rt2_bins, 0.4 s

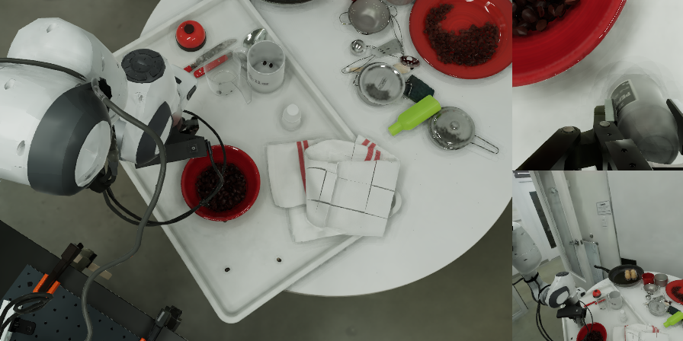R 500 94 51, -2 0 -100, -67 74 1, 36. Camera 232 -273 1232, 25 15 -96, 52 -85 0

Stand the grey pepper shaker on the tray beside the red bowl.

0 128 128 120 128 128 128 255
